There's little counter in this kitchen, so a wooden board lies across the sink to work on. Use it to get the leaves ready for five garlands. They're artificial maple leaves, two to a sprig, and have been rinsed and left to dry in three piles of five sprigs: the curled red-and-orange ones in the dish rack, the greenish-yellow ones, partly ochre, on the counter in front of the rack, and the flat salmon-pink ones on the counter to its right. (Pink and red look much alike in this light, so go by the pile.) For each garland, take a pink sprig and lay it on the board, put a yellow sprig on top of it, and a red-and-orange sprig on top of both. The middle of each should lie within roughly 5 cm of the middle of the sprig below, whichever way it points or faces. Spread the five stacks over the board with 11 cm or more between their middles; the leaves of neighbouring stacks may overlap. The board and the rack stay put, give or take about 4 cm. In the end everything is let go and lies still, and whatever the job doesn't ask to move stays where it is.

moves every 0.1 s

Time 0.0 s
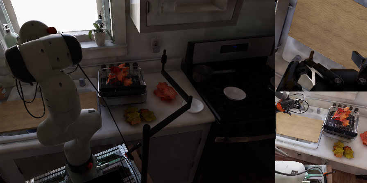C538 R380682497516597518423523441087e430576391

R508500502500500500487
R516501504500500500487
R537502509500500500490
R555503513
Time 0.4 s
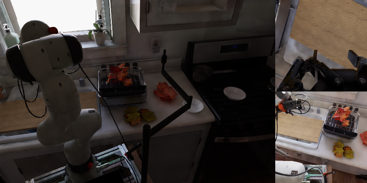C538 R384683499516597516422522441073e430576391

R575503518502500500500
R587502520503501500500
R592502520504501500500
R593502519504501500500
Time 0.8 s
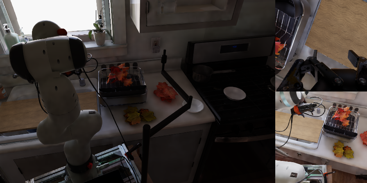C538 R406684505516597516420522444074e433576390

R591502518505501500500
R590502518505502500500
R589502518504502500500
R589503519504502500500
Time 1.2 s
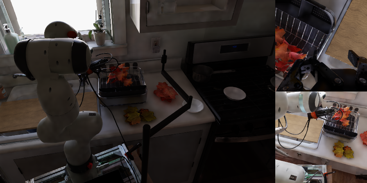C538 R437685512515597520418523448074e436576390

R589505521504502500500
R590506524504502499500
R590507527503502499500
R589507529503502500500
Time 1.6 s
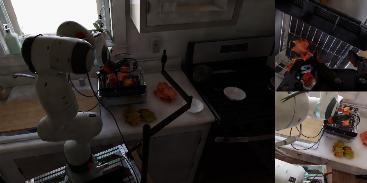C538 R460687516515596523416525452074e438576394

R588508531502502500500
R588509532502502500500
R588510534502503500500
R589511536502503500500
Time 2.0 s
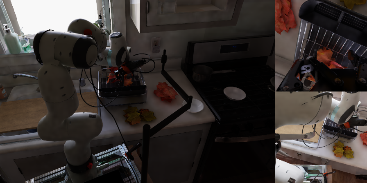C538 R489689524514596525413524457074e440578408

R589512537502503499500
R590513538502502499500
R590516539502502499500
R589518540502502499500
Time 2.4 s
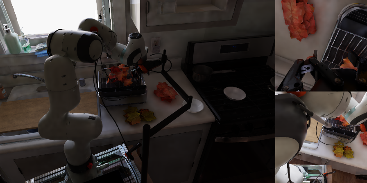C538 R511691531515595527411525461074e442582423

R586521540
R582523540500500500500
R571521537
R561520534
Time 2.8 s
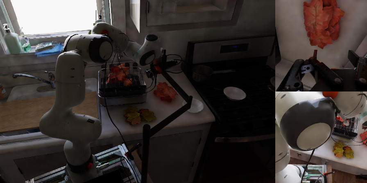C538 R538698540517595527411527464074e451594441

R545515529
R533511524
R519505518
R509501513
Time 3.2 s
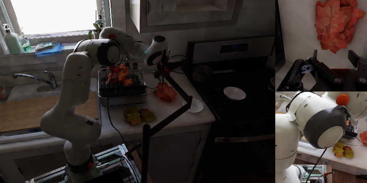C538 R548701545518595527411527464074e457602447

R503499509502499502500
R500498507502499502500
R500499505501499502500
R500499504
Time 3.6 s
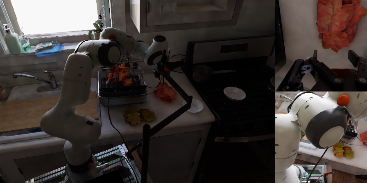C538 R548701546518595527411527464074e457603448

R500500503
R501500502
hold
hold
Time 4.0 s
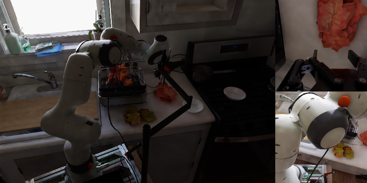C538 R548701547516595528411526463074e458603448

hold
hold
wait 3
R500504503502500502500
R501509508503499503500
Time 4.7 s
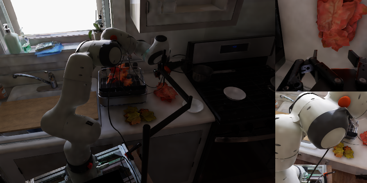C538 R548701548515595529411526463074e459604449

R502512511503499506500
R504514512503499507500
R504517516501498511500
R503520520500498513500
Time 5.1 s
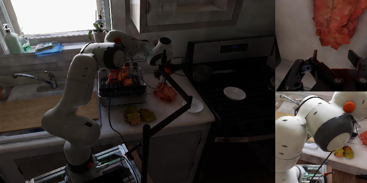C538 R547705550506595531409518462074e463608450

R502524521495498515500
R502527522491498515500
R503527519488499511500
R505527517487501506500
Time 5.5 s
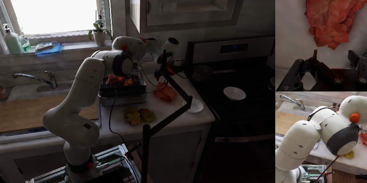C538 R545712554489597523409500458074e471620454

R506528514490502501500
R507529511493502498500
R507525508495503497500
R506520504496503497500
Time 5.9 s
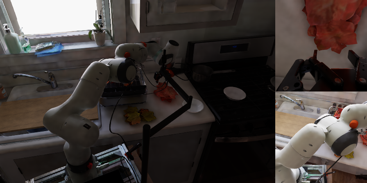C538 R545720558487597519410496457074e474631458

R506511501496503498500
R506505499497503498500
R506501499497503498500
R505500498497503497500
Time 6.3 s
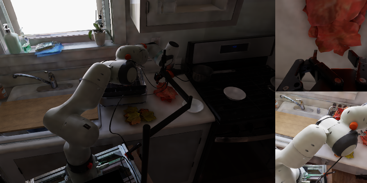C538 R545722558487597519410496458074e475634458

R504501498497503497500
R503502497497503498500
R502502498497502498467
R502501499498501498467
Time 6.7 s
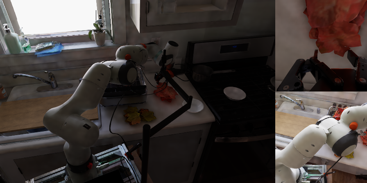C538 R546722558489598517409496459067e475634458

R501501500499500499470
R500501500500500500479
R500500500500500500488
R500501500500500500489
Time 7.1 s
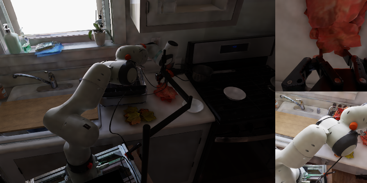C538 R546722558489598516409497460052e475634458

R500501500500500500490
hold
R500495500
R500489500
R498480493
R497473484
R491470464499498500490
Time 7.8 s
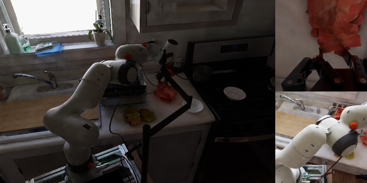C538 R547718558490598517408498460051e474631457

R485469445499497500490
R476472426499493498490
R468475414499490497490
R457479405499486496490
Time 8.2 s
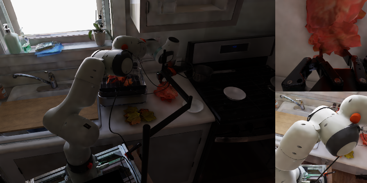C538 R547710544493599516411501455051e469615451

R447487397498483497490
R438495394497480497490
R432501393496477497490
R430499401497474496490
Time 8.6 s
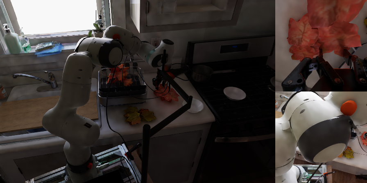C538 R537707520495599510420502439051e459595437

R430491411498472495490
R428485423500471495490
R427481430501471495490
R424480440501471496490
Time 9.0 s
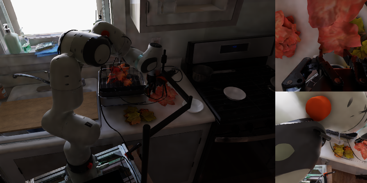C538 R520704501498600504440502420051e450583420

R421480446501470497490
R417480456501470498490
R415480463502469498490
R411479470501469499490
